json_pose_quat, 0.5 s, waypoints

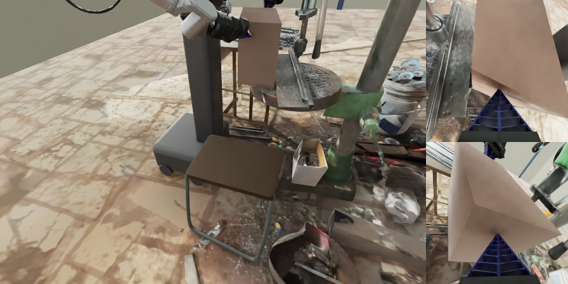R 208 -110 226, 32 89 -32, 85 -11 52, 0. L 197 206 241, -5 -71 -71, -92 -24 30, 0. Camera 490 -1086 498, -34 69 -64, 91 40 -6
{"right": {"position": [0.208, -0.110, 0.226], "rotation": [0.187, -0.503, -0.639, -0.551], "gripper": 0.000}, "left": {"position": [0.197, 0.206, 0.241], "rotation": [0.331, 0.762, -0.522, 0.193], "gripper": 0.000}}

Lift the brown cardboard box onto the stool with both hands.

{"right": {"position": [0.206, -0.096, 0.237], "rotation": [0.191, -0.499, -0.637, -0.556]}, "left": {"position": [0.195, 0.191, 0.249], "rotation": [0.337, 0.757, -0.525, 0.193]}}
